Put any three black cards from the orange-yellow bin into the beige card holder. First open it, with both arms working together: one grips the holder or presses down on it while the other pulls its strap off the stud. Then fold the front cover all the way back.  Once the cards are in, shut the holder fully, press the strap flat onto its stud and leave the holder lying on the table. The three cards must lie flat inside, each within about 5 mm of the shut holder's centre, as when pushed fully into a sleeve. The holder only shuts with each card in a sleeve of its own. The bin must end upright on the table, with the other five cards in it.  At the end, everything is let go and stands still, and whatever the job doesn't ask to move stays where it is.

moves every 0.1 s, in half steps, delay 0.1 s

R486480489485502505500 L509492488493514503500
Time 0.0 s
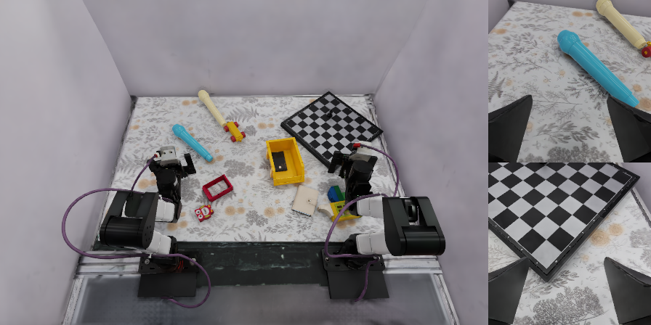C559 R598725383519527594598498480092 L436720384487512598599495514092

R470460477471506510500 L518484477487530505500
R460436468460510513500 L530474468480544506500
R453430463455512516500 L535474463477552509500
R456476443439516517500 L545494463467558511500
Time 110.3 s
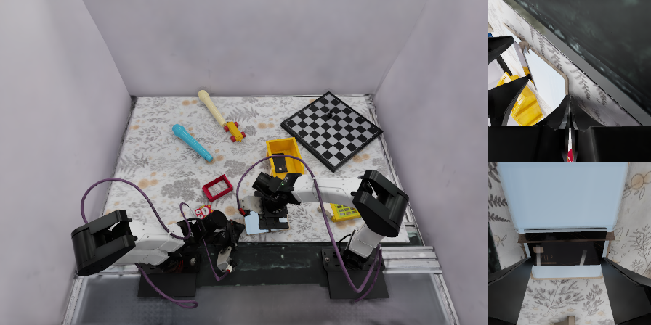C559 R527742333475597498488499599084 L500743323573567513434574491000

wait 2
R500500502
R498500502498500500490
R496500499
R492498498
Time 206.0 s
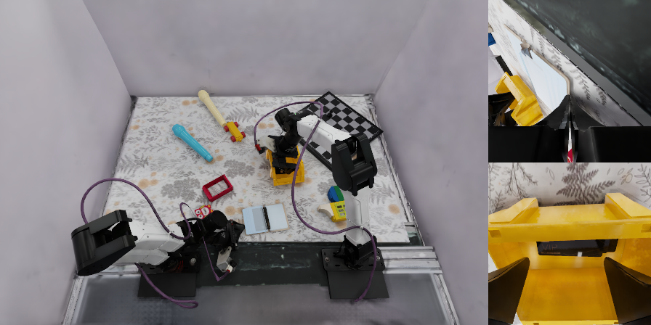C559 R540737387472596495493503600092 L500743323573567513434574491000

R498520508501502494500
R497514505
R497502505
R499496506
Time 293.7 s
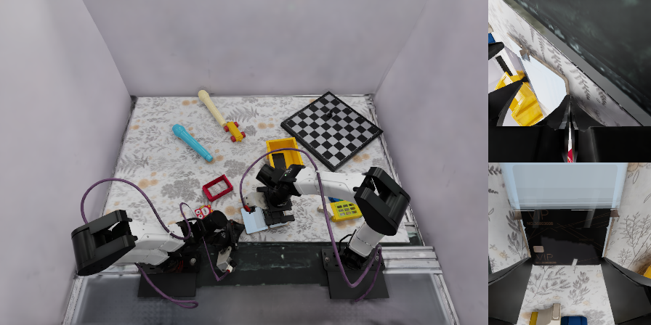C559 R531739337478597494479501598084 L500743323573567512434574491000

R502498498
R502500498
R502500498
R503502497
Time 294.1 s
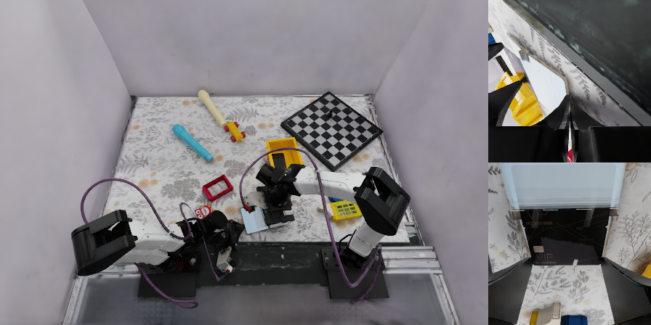C559 R531739337479598495479501598084 L500743323573567512434574491000

R502500498
R502500498
hold
hold
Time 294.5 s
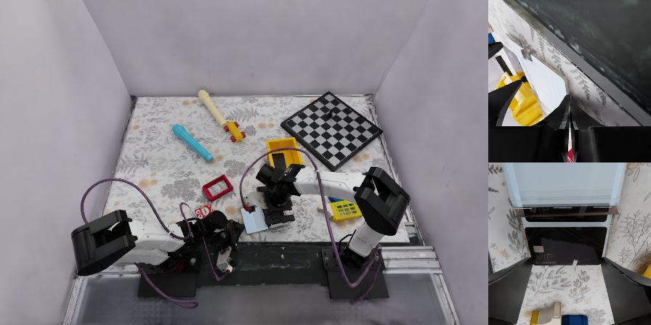C559 R531739337479598494479501598084 L500743323573567512434574491000

hold
R498502500
R496502499502498502500
R494504501
R492504500
R488504499
R486506499503498505500
R487506501
R489504504
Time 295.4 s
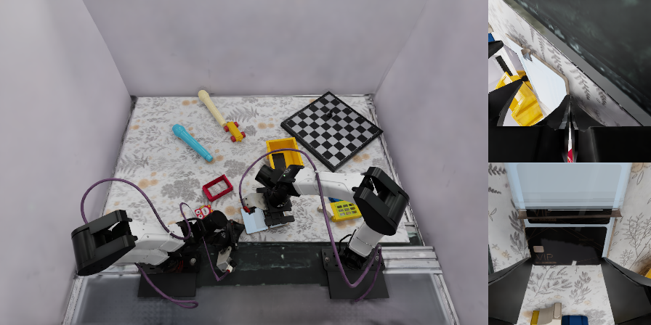C559 R531739336479598494478502598084 L500743323573567512434574491000

R491506502
R494508501502500502500
R494508501
R496510499
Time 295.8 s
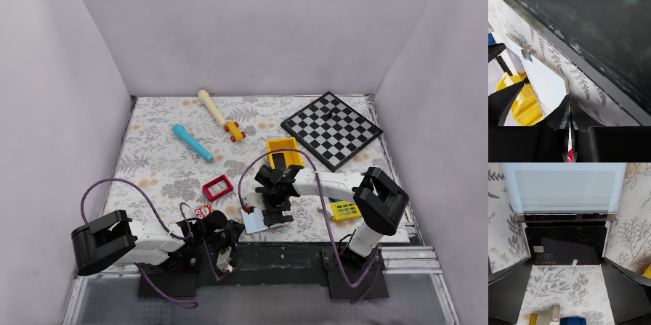C559 R530739337478597495478500598084 L500743323573567512434574491000

R498510498498498500500
R498510498
R498508498
R498506498
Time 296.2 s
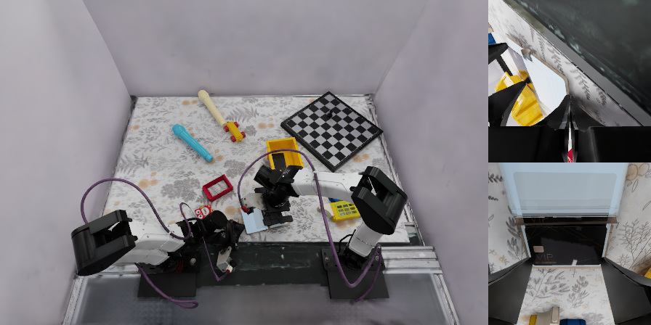C559 R530740337479598494478501598084 L500743323573567512434574491000

R496504499
R496504499
R498504500
R498502498
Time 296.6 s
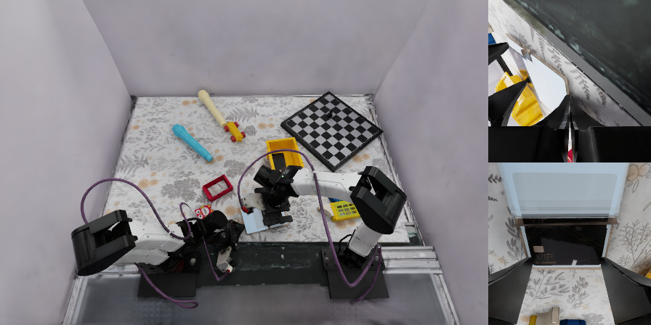C559 R529740337479598494478501598084 L500743323573567512434574491000

hold
R501502496
R501502496
R501502496
R503502497
R503502497
R502502498
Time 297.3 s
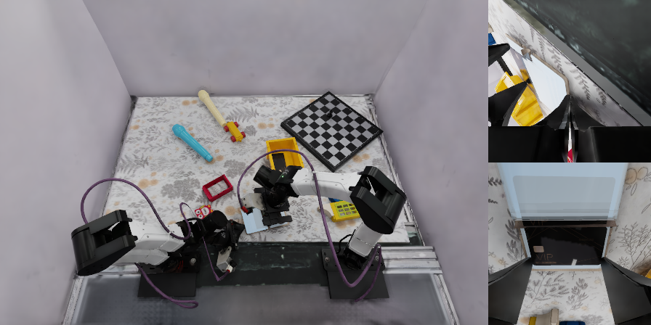C559 R529740337478597494477501597084 L500743323573567512434574491000

R502502498
hold
R500502498
R497500497
R494500499
R494500499502502498500
R494500501
R494500501
R493500503
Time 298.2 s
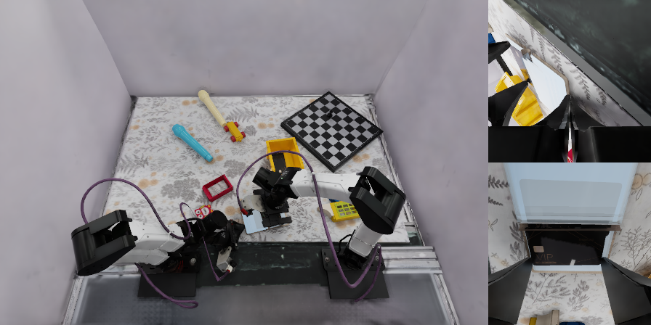C559 R528741336478597494475501597084 L500743323573567512434574491000

R495498505
R493498505502506498500
R492498506502506498500
R492498506502506498500
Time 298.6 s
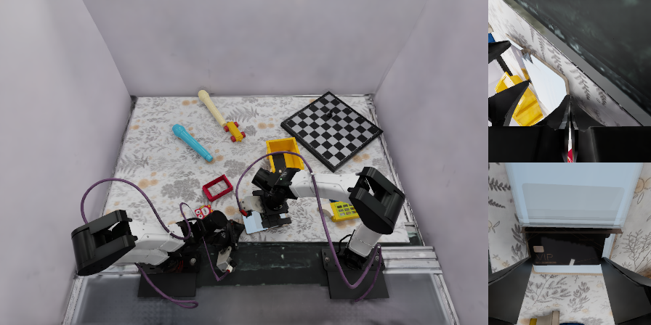C559 R528741335478597493475501597084 L500743323573567512434574491000

R490496506502506498500
R490496506502506498500
R490496508502506498500
R492494508502506498500
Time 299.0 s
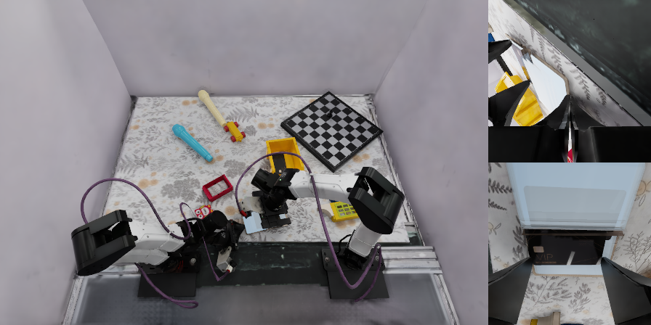C559 R527741335478597493475501597084 L500743323573567512434574491000

R491494510502506498500
R491492510504506499500
R491492510504506499500
R492492508504506499500
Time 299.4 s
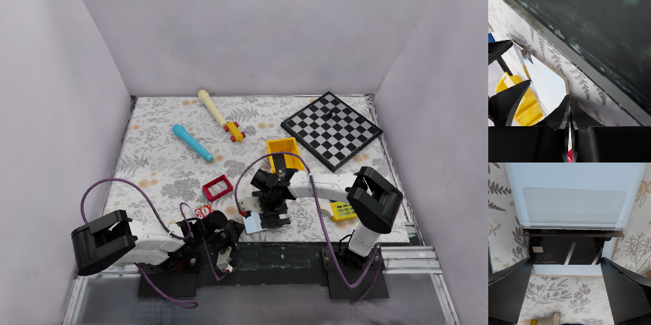C559 R527741335479598493476501597082 L500743323573567512434574491000

R496492507502504500506
R499494506
R500500500
R500500500500500500514
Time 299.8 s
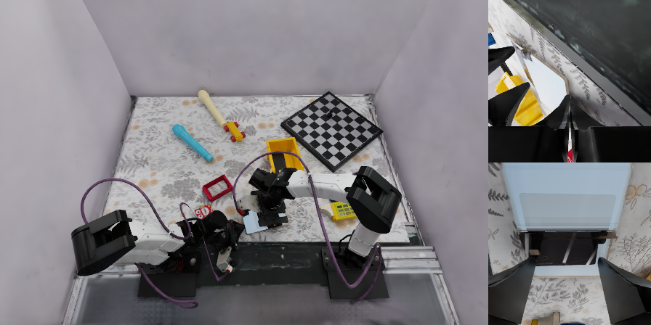C559 R526741335478597495477500597077 L500743323573567512434574491000

hold
R500500500500498500496
R500500500500498500490
R500500500500498500490
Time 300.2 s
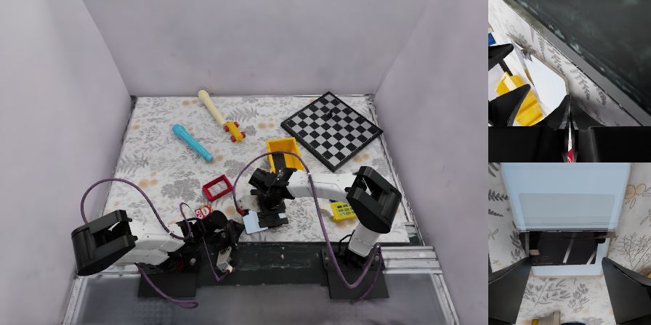C559 R526741336478598495478500597082 L500743323573567512434574491000

hold
hold
hold
hold
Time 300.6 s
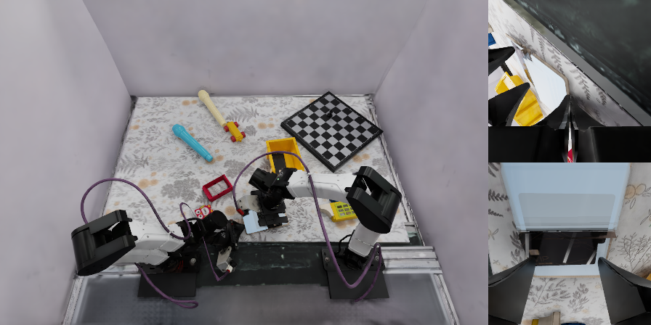C559 R526741336478598495478500597077 L500743323573567512434574491000

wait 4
R498496500500500502507
R498492502502500502507
R496488501503500505514
R495484503503500507509
R495484503503500507506
